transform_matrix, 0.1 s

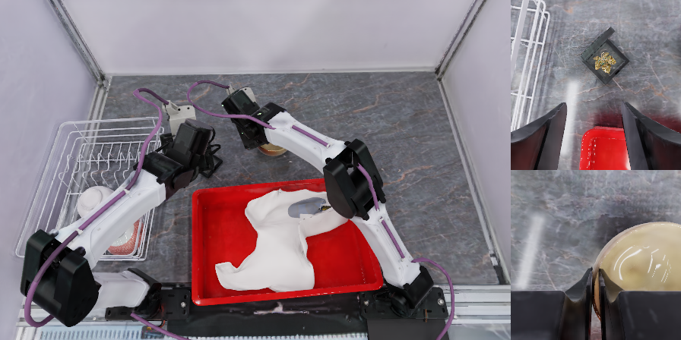R 440 44 62, 56 9 -82, 34 -93 13, 7. L 324 198 166, 74 14 -65, 18 -98 -1, 55. Camera -152 15 957, 48 3 -87, 0 -100 -3
right matrix: 0.753 0.338 0.565 0.440 0.352 -0.932 0.087 0.044 0.556 0.133 -0.821 0.062; gripper: 0.007
left matrix: 0.645 0.179 0.743 0.324 0.111 -0.984 0.141 0.198 0.756 -0.008 -0.654 0.166; gripper: 0.055

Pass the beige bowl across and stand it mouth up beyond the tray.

right matrix: 0.753 0.336 0.566 0.441 0.347 -0.933 0.092 0.045 0.559 0.127 -0.820 0.051; gripper: 0.000
left matrix: 0.645 0.180 0.743 0.324 0.111 -0.984 0.142 0.198 0.756 -0.009 -0.654 0.166; gripper: 0.054
